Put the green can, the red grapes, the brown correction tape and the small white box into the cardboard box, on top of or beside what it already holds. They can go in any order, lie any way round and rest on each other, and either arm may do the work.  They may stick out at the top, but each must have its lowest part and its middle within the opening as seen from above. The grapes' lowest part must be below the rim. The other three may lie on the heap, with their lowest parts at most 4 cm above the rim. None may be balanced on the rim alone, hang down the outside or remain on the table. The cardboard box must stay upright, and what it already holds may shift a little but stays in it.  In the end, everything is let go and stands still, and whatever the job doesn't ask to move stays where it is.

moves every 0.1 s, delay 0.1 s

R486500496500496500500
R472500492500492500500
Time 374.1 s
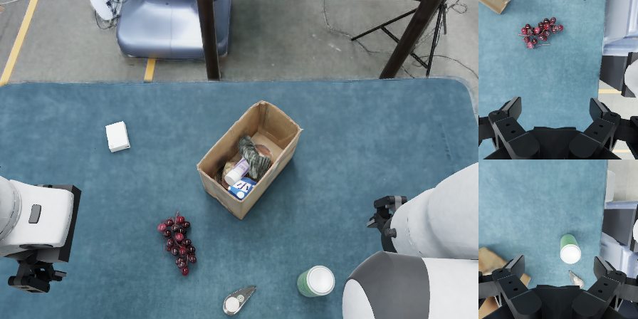C566 R559646272499600501499501400085e557561153 L434644274502600500502500400085e432561156

R458502487500488500500
R450503483500486500500
R449505479500486500500
R456517478499487501500
R462529478499487501500
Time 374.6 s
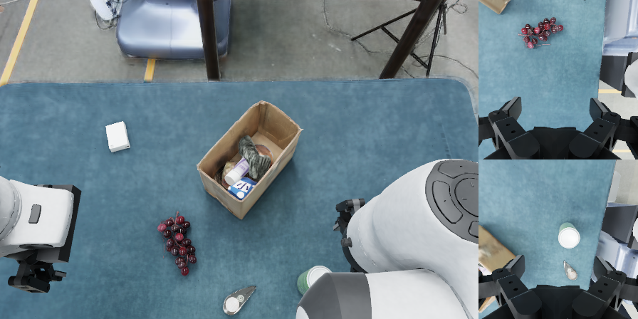C566 R543647270500600501515501401085e560562152 L434644274502600500502500400085e432561156

R468538481499487501500
R471544484500487501500
R472546485500486501500
R472546487500486501500
R471547488499486501500
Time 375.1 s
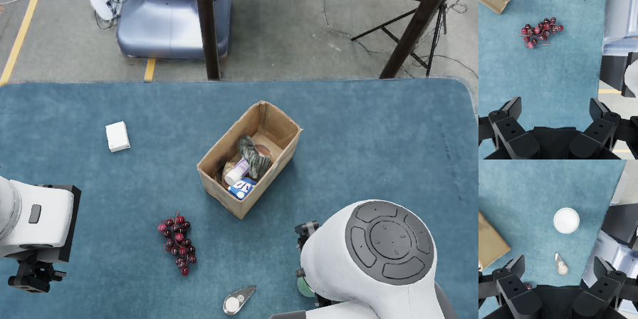C566 R533659264500600502530502405085e563562153 L434644274502600500502500400085e432561156

R470549489498486501500
R470549490497486501500
R470550490497486500500
R470550490497486500500
R470550489497486500500
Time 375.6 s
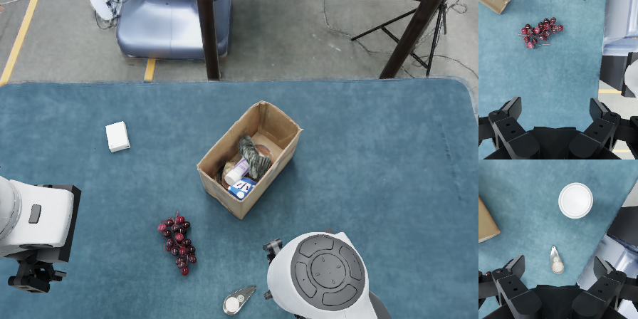C566 R523674262500600503546503411085e563558161 L434644274502600500502500400085e432561156

R470551488497486500500
R470551488497486500500
R470550488496487500500
R470550487496487500500
R470551487496486501500
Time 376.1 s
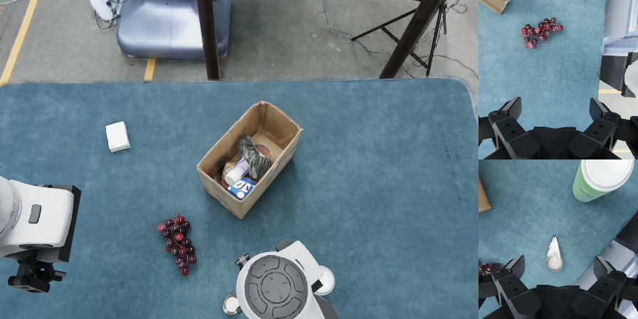C566 R513689259500600503560503420085e557554177 L434644274502600500502500400085e432561156

R470550488497486501500
R473552489497487500500
R476550490497489500500
R479546492497490499500
R482540495497492499500
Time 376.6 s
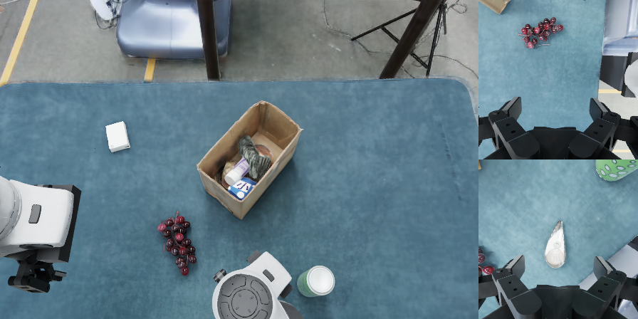C566 R505704255499600503572503430085e549553195 L434644274502600500502500400085e432561156

R487529498497495500500
R491525500497498500500
R494522501
R495520500
R496520500
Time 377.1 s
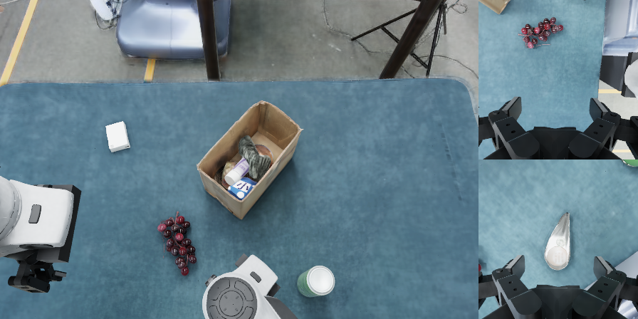C566 R502712254500600502575501434085e543556208 L434644274502600500502500400085e432561156

R498519500
R498519500
R497519500
R496518499
R495516498
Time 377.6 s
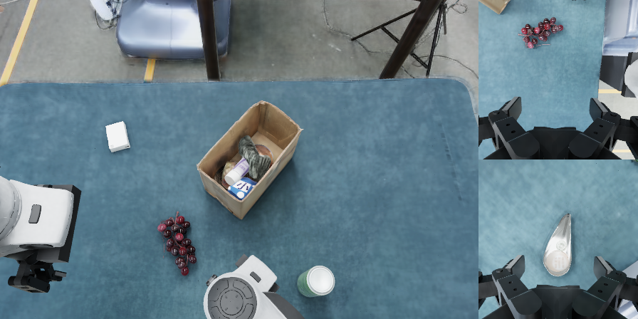C566 R502716255500600502575501433085e542557213 L434644274502600500502500400085e432561156

R496513498
R496510498
R497508499
R497507499
R497507499
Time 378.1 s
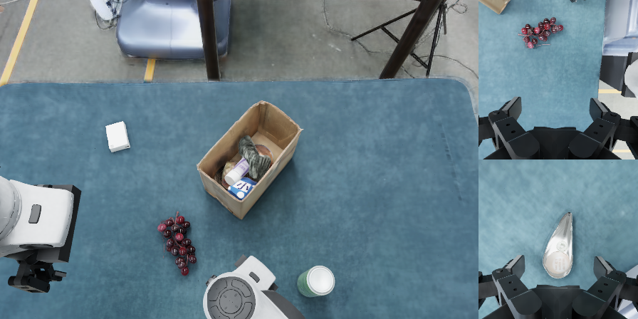C566 R502717254500600501575501433085e541559216 L434644274502600500502500400085e432561156

R498507499
R498506499
R499504499
hold
hold
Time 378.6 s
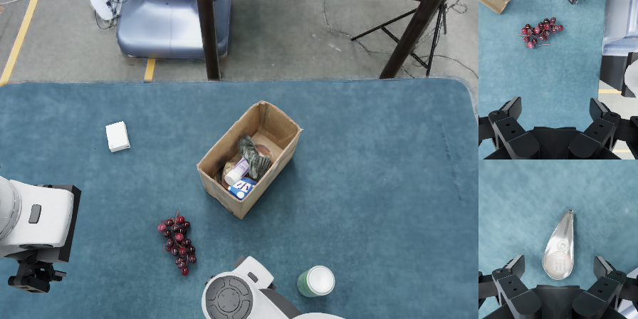C566 R501720254500600500574500433085e540559218 L434644274502600500502500400085e432561156

R500498501
R500497500
R501497500
R501497500
R501497500
R501497500
R501497500
R501497500
R501497500
R501497500
R501498500
R501498499
R501498499
R502499498
R502500498
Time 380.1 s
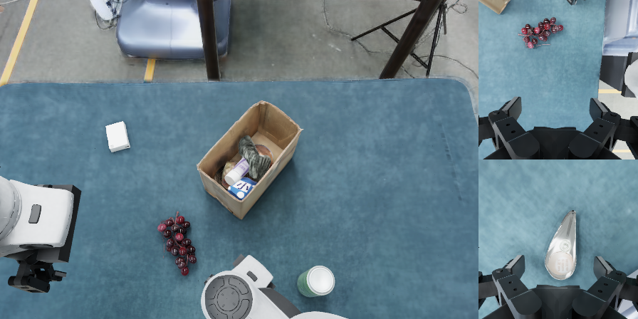C566 R501719255499600501574501433085e540560218 L434644274502600500502500400085e432561156

R502500497
R502500497
R502500497500500500460
R501500498500500500460
R501500499500500500460
R500500500500500500460
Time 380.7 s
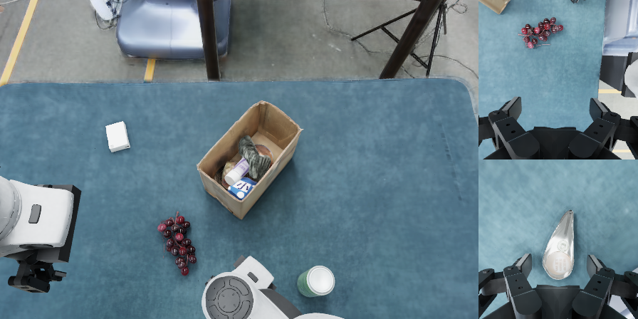C566 R501719254500600500574500433053e540559218 L434644274502600500502500400085e432561156

R499500500500500500460
R499500500500500500460
R500501500500500500463
R500501500500500500463
R500501500500500500463
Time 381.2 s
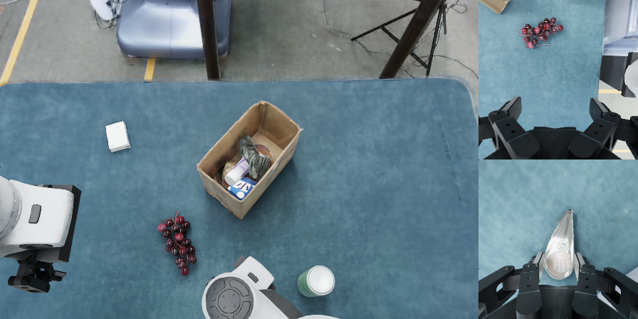C566 R501719254500600501575501433037e540559217 L434644274502600500502500400085e432561156

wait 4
R500486503500501500490
R500471506500503500490
R501458518500511500490
R503448530501517500490
R504445540502522500490
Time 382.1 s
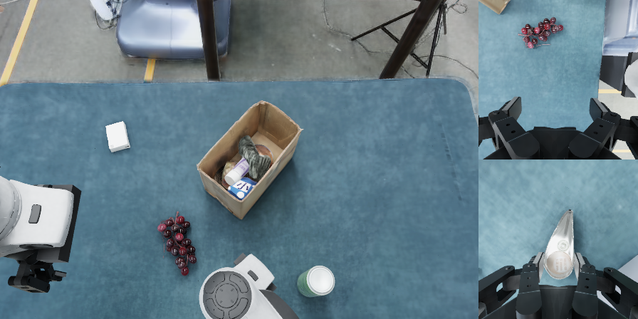C566 R501710258501600500565500424037e544556209 L434644274502600500502500400085e432561156

R503446543501524501490
R501449543500526501490
R500452542499527502490
R499454542499528502490
R498454542499528502490
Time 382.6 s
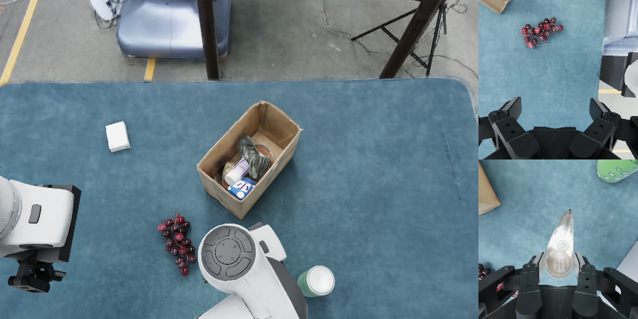C566 R503693272502600502541501409037e548553197 L434644274502600500502500400085e432561156

R498454542499528503490
R498454542499528503490
R498455542498528503490
R498456543498527503490
R498461546498527503490
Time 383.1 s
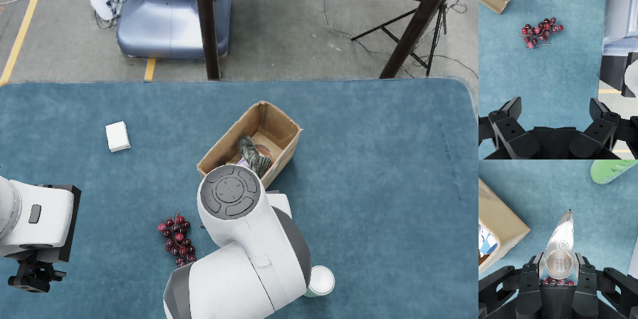C566 R504676286502600502506502400037e550553195 L434644274502600500502500400085e432561156

R498466548498527503490
R498476551498526502490
R498486554498525502490
R497496546497519501490
R497504548497518501490
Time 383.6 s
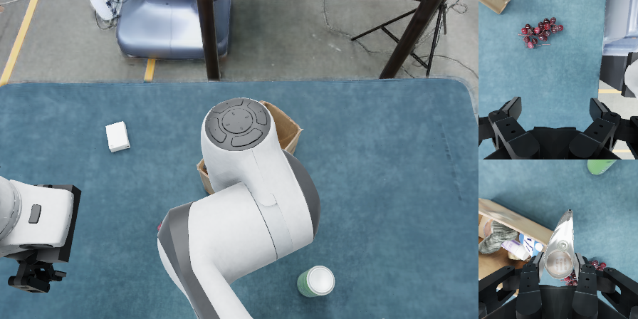C566 R505664301501600503473503404037e550554200 L434644274502600500502500400085e432561156

R498507551497518501490
R498507547497516501490
R499507551497517501490
R499506554497518501490
R499506549498516501490
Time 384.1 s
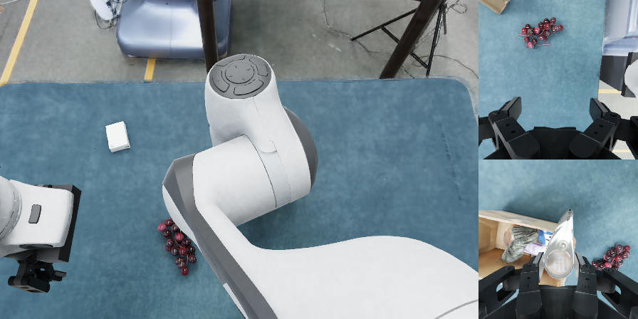C566 R505664315501600502451503413037e549556212 L434644274502600500502500400085e432561156

R499513550498516501490
R499520551498517501490
R499521545498515501490
R499529544498509501490
R498534544498504501490
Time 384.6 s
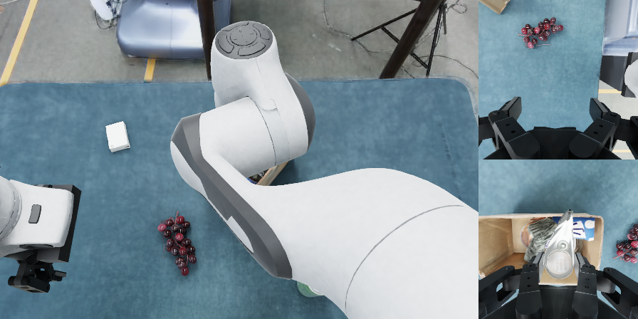C566 R506668329501600502435502424037e548561225 L434644274502600500502500400085e432561156

R498531539
R497537531
R496542524
R496534517
R496535514
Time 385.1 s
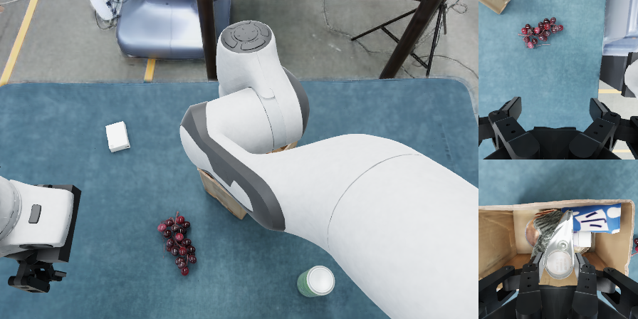C566 R506679336501600500434500425037e547566235 L434644274502600500502500400085e432561156

R496532512
R496531512
R497525511
R498524510
R498522510
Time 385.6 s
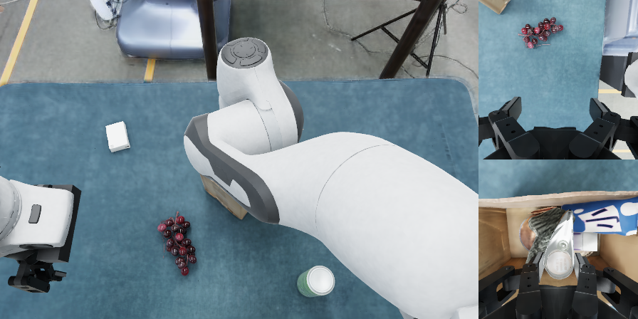C566 R506687336501600499434500425037e547570239 L434644274502600500502500400085e432561156

R499520510
R498520509
R498519509
R498519508
R499519508
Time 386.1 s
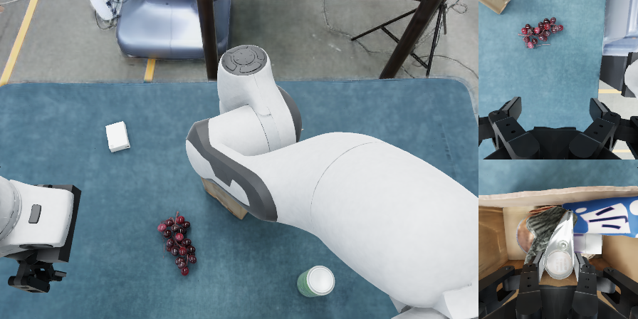C566 R506691337500600499434500425037e546571241 L434644274502600500502500400085e432561156

R499518508
R499515508
R499512508
R499510508
R499509508
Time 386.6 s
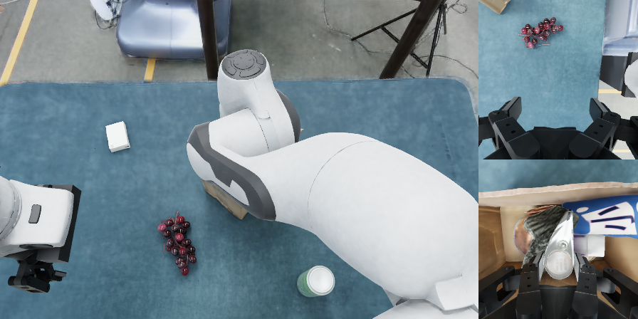C566 R506694337500600500434500425037e546572242 L434644274502600500502500400085e432561156

R499508507
R499507506
R499504505
R499502505
R499502503
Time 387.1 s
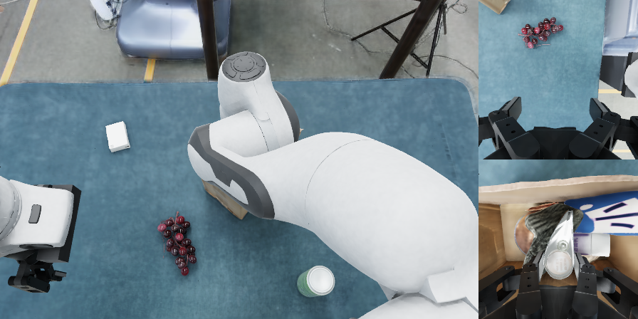C566 R505695338500600500434501425037e546573243 L434644274502600500502500400085e432561156

R500502501
R500501500
hold
hold
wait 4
R500500499500500500515
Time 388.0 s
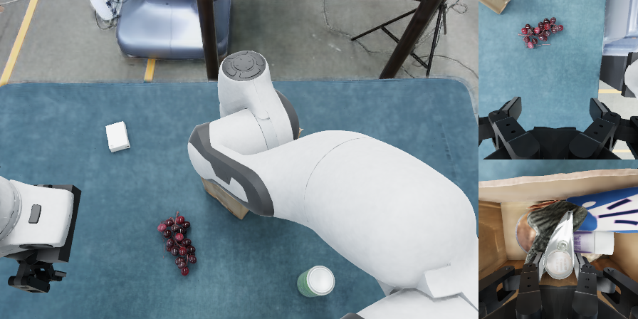C566 R505696339500600500434500425037e546574244 L434644274502600500502500400085e432561156

R500500499500500500515
R500500499500500500515
R500500499500500500509
R500498500
R500496500
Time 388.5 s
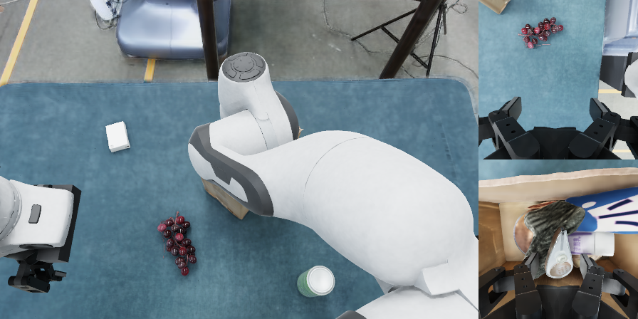C566 R505697339500600500434500425052e545574244 L434644274502600500502500400085e432561156

R500496500
R500496500
R500496500
R501496499
R501496499
R501497498
R501497498
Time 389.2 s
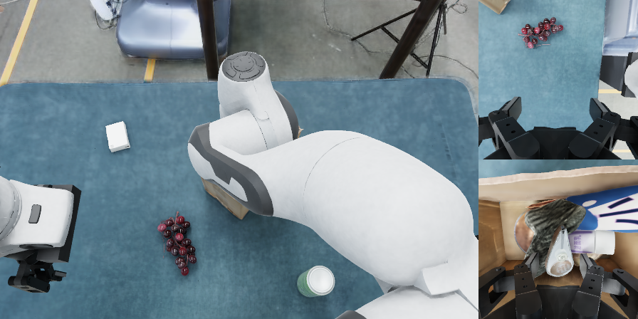C566 R505696339500600501434500425052e546574244 L434644274502600500502500400085e432561156

R501481498
R501465498
R506448487
R511435477
R516445464498500501533
